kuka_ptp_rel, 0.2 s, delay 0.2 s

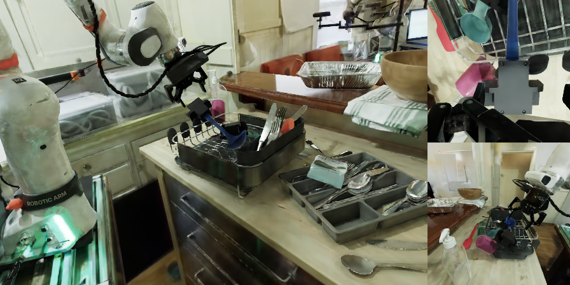R joints 28 -8 0 -153 3 171 -70, 459 244 218, 38 21 -90, -92 -3 -40, 84. Camera 182 -657 484, 31 85 -43, 92 -39 -10

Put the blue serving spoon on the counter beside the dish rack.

PTP_REL {A1 0.06, A2 -0.04, A3 -0.06, A4 0.07, A5 -0.18, A6 -0.21, A7 0.26}
